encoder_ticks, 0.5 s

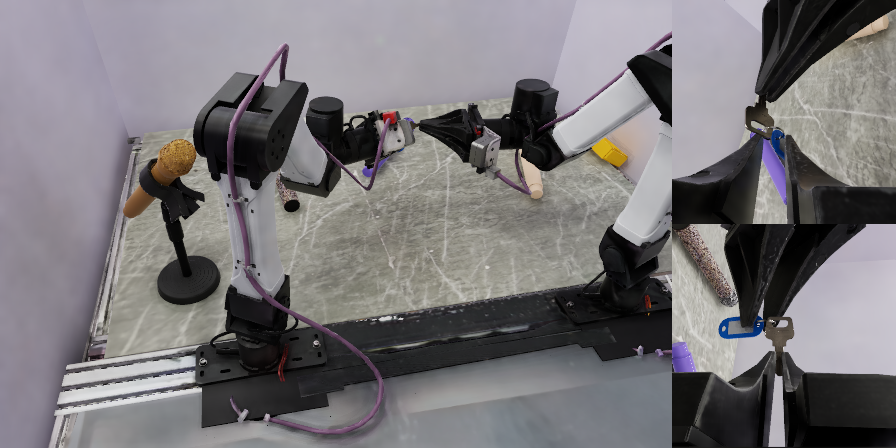R joints 21 89 31 54 -58 -90, 320 -47 194, 18 98 -3, 6 2 100, 6. L joints -31 94 36 56 42 47, 325 0 179, 29 -96 -1, -67 -19 -72, 19. Camera -489 273 687, 75 -13 -65, -18 -98 -1
2289,3065,2406,2660,1383,1022,6,1696,3114,2457,2690,2530,2583,19

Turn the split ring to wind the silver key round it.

2292,3061,2404,2661,1393,1023,0,1716,3106,2458,2681,2551,2415,12
